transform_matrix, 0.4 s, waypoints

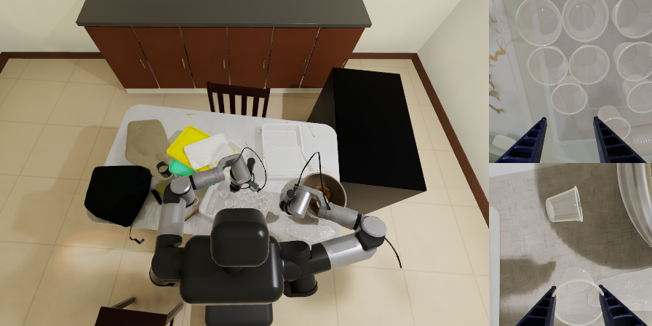R 249 -287 104, 13 -4 -99, -26 -97 0, 41. L 392 -15 94, -1 1 -100, -88 47 1, 46. Camera 5 -23 1271, 41 -3 -91, -2 -100 2
right matrix: 0.958 -0.257 0.130 0.249 -0.255 -0.966 -0.038 -0.287 0.135 0.003 -0.991 0.104; gripper: 0.041
left matrix: -0.469 -0.883 -0.007 0.392 -0.883 0.469 0.007 -0.015 -0.003 0.009 -1.000 0.094; gripper: 0.046

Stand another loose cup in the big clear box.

right matrix: 0.958 -0.252 0.137 0.252 -0.249 -0.968 -0.038 -0.284 0.142 0.002 -0.990 0.121; gripper: 0.038
left matrix: -0.470 -0.882 -0.003 0.392 -0.882 0.470 0.005 -0.014 -0.003 0.005 -1.000 0.109; gripper: 0.047
